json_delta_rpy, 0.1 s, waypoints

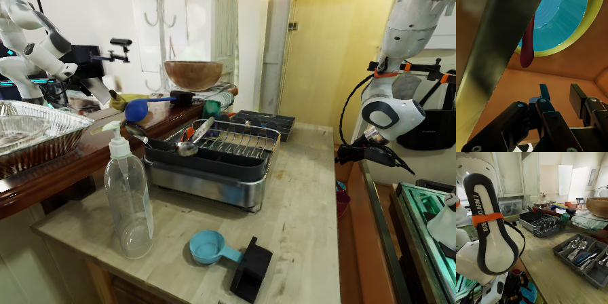R 278 -374 -68, 50 -25 -83, 80 51 32, 30. Camera 383 616 387, 36 -82 -45, -91 -42 3

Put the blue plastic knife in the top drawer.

{"arm": {"position": {"x": -17.4, "y": -24.9, "z": 67.6}, "rotation": {"roll": 9.8, "pitch": -2.1, "yaw": -4.5}}}
